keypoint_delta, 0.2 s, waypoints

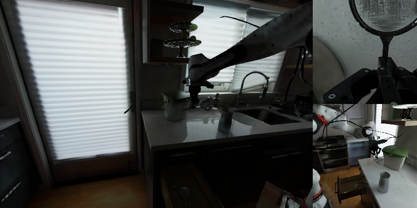R 273 250 781, 14 97 20, 4 20 -98, 9. Camera 437, 1 29 96, 100 -2 0

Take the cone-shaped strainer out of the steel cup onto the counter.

R482555488501496509501495528
